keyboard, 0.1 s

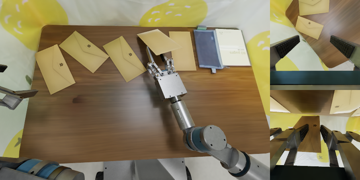R 100 451 290, -28 14 95, -96 -5 -27, 38. L -299 355 116, -1 95 32, 77 21 -60, 93. Camera 529, 5 96 26, 100 -6 0

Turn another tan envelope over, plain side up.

R> d4 f3 w1 e1 x4
